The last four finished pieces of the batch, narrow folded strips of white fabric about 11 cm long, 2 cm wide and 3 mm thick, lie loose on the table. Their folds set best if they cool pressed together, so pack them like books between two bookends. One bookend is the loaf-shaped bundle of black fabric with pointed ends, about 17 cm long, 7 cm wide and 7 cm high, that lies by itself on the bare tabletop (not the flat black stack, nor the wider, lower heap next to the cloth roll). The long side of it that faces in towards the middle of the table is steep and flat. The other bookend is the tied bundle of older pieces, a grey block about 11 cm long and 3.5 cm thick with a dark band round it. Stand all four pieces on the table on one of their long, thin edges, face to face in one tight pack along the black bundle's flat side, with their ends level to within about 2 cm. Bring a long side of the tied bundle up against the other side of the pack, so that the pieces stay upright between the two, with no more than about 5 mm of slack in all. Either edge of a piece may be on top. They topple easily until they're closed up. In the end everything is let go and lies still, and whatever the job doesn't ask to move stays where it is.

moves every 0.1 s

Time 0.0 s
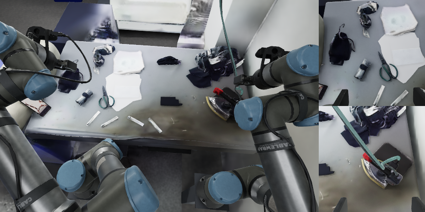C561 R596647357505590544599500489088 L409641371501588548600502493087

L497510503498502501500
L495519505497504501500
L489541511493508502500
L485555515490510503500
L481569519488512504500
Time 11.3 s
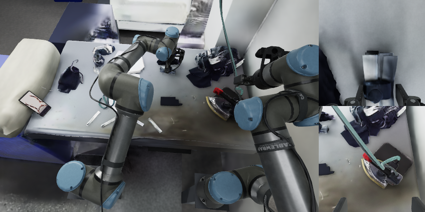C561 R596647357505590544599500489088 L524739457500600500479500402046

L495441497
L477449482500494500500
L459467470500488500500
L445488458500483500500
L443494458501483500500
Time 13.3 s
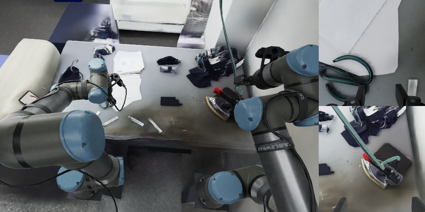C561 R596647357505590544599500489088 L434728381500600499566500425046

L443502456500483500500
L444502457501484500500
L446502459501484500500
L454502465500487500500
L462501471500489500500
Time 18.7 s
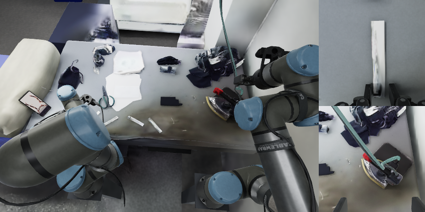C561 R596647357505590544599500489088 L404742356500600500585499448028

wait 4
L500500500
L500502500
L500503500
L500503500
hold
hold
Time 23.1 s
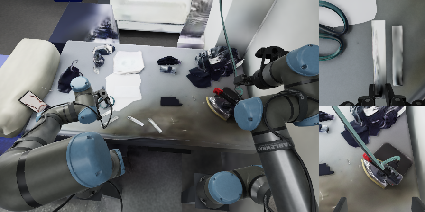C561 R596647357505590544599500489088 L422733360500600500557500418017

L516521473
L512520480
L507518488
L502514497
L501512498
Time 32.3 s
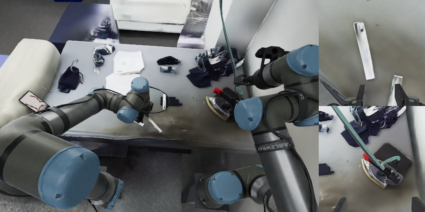C561 R596647357505590544599500489088 L485730357500600500562500578043

L486500489500489500500
L494499496500495500500
L497499498
hold
hold
hold
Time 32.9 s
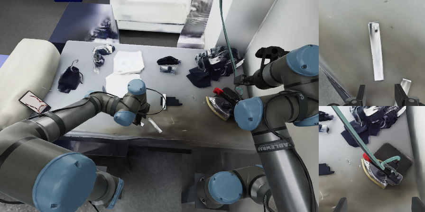C561 R596647357505590544599500489088 L483730355500600499556501583043

L498509502500497500484
L497519504500495500484
L496527504500494500484
L497527503500495500500
L498523501500497500500
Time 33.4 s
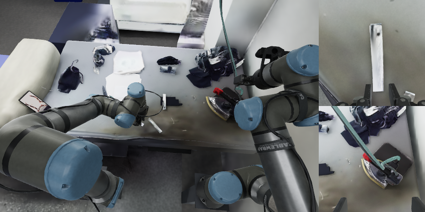C561 R596647357505590544599500489088 L482738356500600500551500586027

L499519500
L500512499
L500508499
L500504499
L500504499
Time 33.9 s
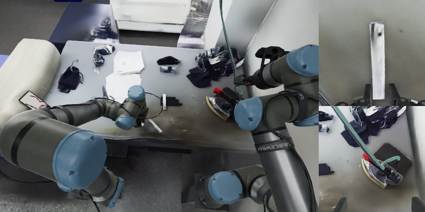C561 R596647357505590544599500489088 L482742356500600500550500586027

L500502499
L500502499
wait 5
L500501500
hold
hold
hold
hold
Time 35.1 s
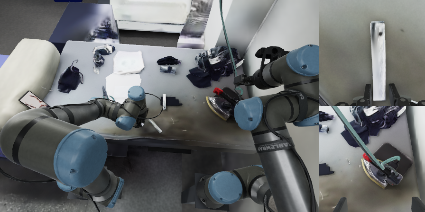C561 R596647357505590544599500489088 L482743356500600500550500587027

L499500500500500500472
L499500500500500500472
L499500501500500500473
L500499501500500500482
L500499501500500500483
L500499500500500500483
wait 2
L500492500
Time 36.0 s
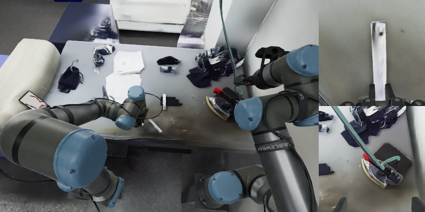C561 R596647357505590544599500489088 L481743356500600500550500586017

L500484500
L510473491500505500490
L520468481500510500490
L533475468500516500490
L538486462500519500490
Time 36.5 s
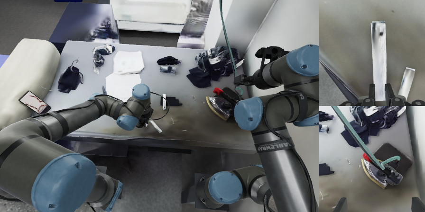C561 R596647357505590544599500489088 L490732349500600499561501579017

L535496464500518500490
L529496470501516500490
L519497481501510500490
L514498486500507500490
L506498495
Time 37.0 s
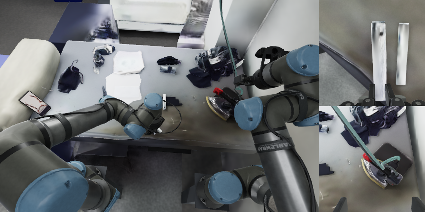C561 R596647357505590544599500489088 L500731338500600500575500566017

L503500497
hold
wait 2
L506506507500501500490
L512512513
L518519519500503500490
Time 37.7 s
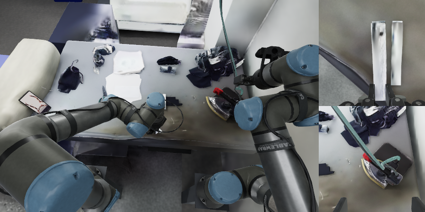C561 R596647357505590544599500489088 L503733341500600500576500565017

L520521520
L515520515
L509518509
L502513502
L501511500
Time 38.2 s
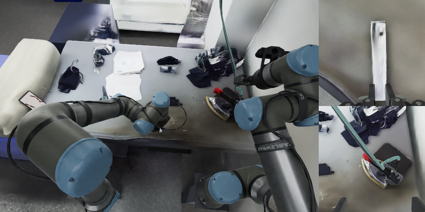C561 R596647357505590544599500489088 L508741346500600500577500563017

L499506499
L499504499
hold
hold
hold
L500500500500501500514
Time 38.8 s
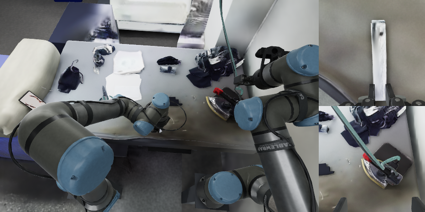C561 R596647357505590544599500489088 L508742346500600500577500563017

L500500500500501500511
L500501500500501500511
L500501500500500500505
L500502500
L500502500
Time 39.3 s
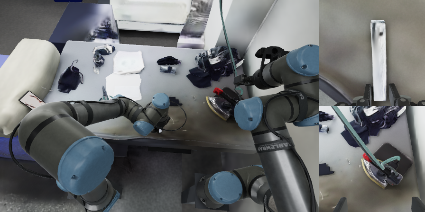C561 R596647357505590544599500489088 L508742346500600500578500563028

L500503500
L500502500
hold
hold
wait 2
L500500500500500500472
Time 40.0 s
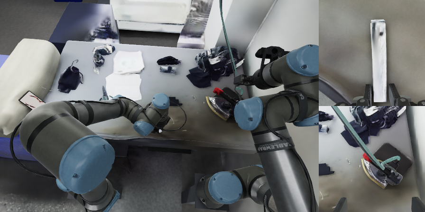C561 R596647357505590544599500489088 L508743346500600500578500563027

L500500500500500500472
L500500500500500500473
L500500500500500500482
L500500500500500500482
L500500500500500500482
L500492500
L500484500
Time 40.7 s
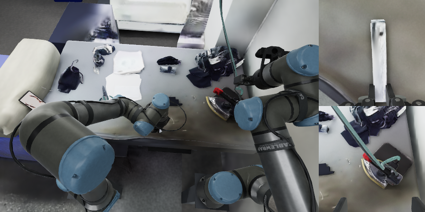C561 R596647357505590544599500489088 L508742346500600499578501563017

L499471512500506500490
L499466524500512500490
L497472546501524500490
L497482558501531500490
L496490564500534500490
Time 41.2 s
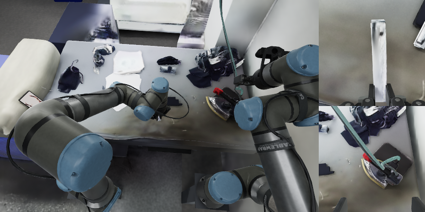C561 R596647357505590544599500489088 L506731362500600500593500536017

L496491560500532500490
L496493549500526500490
L497494541500522500490
L499496527500514500490
L499497520500510500490
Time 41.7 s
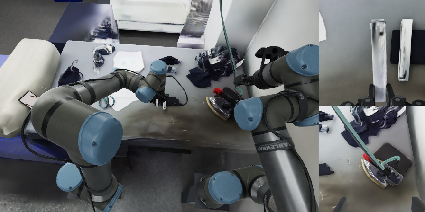C561 R596647357505590544599500489088 L504728381500600500600500502017

L499498509500505500490
L499498504
L500499500
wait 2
L507503500
L514507500
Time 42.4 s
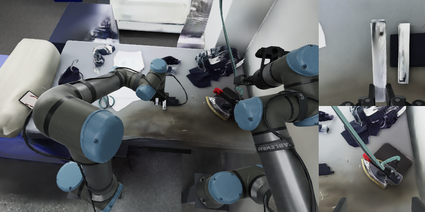C561 R596647357505590544599500489088 L505729383500600500600500498017

L525514499
L531517499
L527518499
L519517499
L509514500
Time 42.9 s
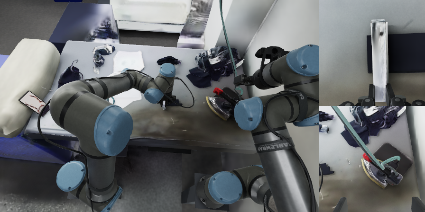C561 R596647357505590544599500489088 L515736383500600500600500498017

L505512500
L502508500
L501507499
L501504499
L500503499
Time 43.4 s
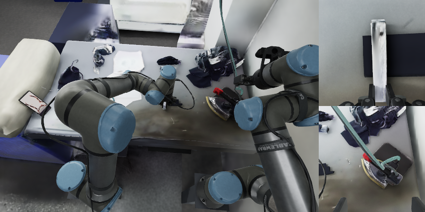C561 R596647357505590544599500489088 L516739383500600500600500498017

hold
hold
L500501500500500500514
L500501500500500500510
L500501500500500500510
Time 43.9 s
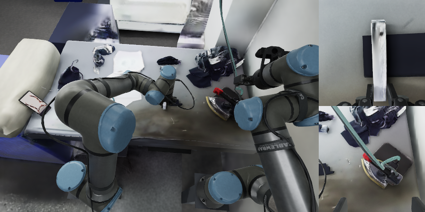C561 R596647357505590544599500489088 L516739383500600500600500498026

L500501500500500500505
L500504500
L500508500
L500509500
L500507500
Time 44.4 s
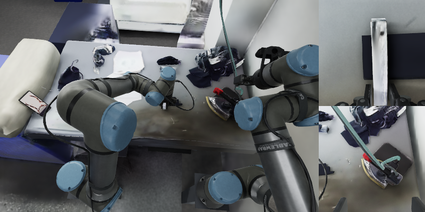C561 R596647357505590544599500489088 L516742383500600500600500498027

L500503500
L500502500
hold
hold
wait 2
R494506503499500501460 L500500500500500500472
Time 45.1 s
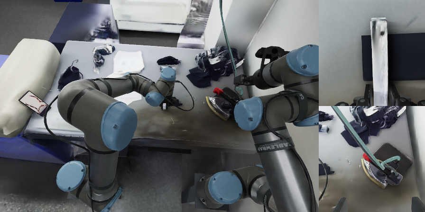C561 R596647357505590544599500489087 L516742383500600500600500498027

R487512506498500501460 L500500500500500500472
R472526514496499503460 L500500500500500500473
R462535519495499504464 L500500500500500500481
R454543523493498505480 L500500500500500500481
R452545523493498505489 L500500500500500500481
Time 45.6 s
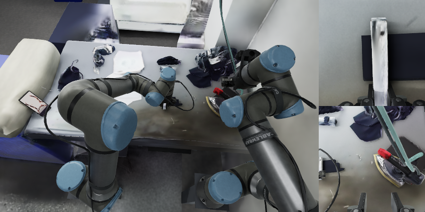C561 R581660363500593537599504490037 L516742383500600500600500498019

R451546524493498505500
R450546524493499505500
R450546524493499505500 L500489500
R450546523493499505500 L500479500
R451547523493498505500 L498467507500503492490
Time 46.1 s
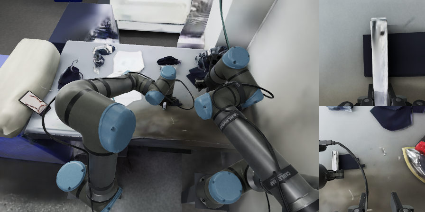C561 R558681373492596527599511492036 L516738383500600500600500498019

R451546524493498505500 L496463515501506484490
R452545528492498505500 L492471526502510472490
R452544531492499505500 L491481531502512467490
R456539539493498509500 L489489535502514463490
R458536544493497513500 L489489534503514464490
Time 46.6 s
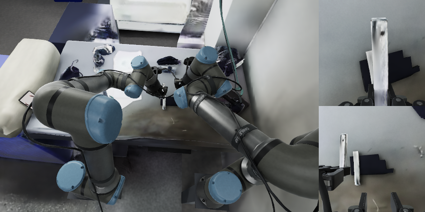C561 R536700387482597514598520493036 L512728395545589499588456481019

R465530553493496522500 L490491529503512469490
R467527557493495528500 L491493524502510474490
R475521560493495530500 L494495516501507483490
R478517560494495528500 L495496512501505488490
R485512552495496523500 L498498505500502495490
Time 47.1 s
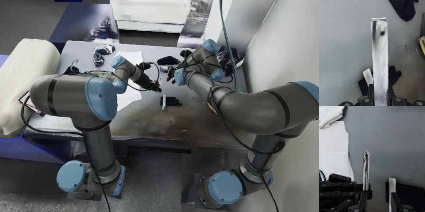C561 R522711412444583500582556495036 L509726403571571495566432469019

R488510544496497520500 L499499503
R492506529497498513500
R494505521498499509500
R498502508499499504500
R499501504
